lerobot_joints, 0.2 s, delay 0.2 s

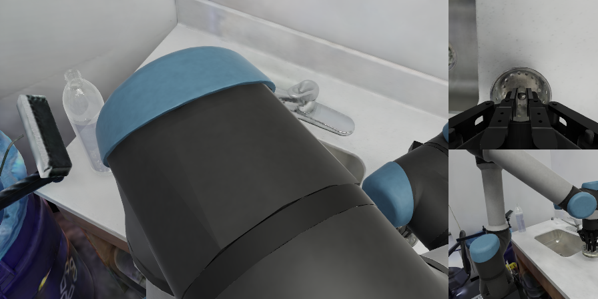R joints -216 -81 124 -132 -90 -35, 446 -153 79, -1 1 -100, -1 -100 -1, 12. Camera 7 14 818, 52 23 -82, 41 -91 1
{"j1.pos": -215.5, "j2.pos": -81.0, "j3.pos": 123.7, "j4.pos": -132.2, "j5.pos": -89.8, "j6.pos": -35.2, "grip.pos": 14}

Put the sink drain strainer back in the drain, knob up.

{"j1.pos": -196.5, "j2.pos": -83.0, "j3.pos": 123.5, "j4.pos": -130.4, "j5.pos": -89.8, "j6.pos": -16.3, "grip.pos": 0}
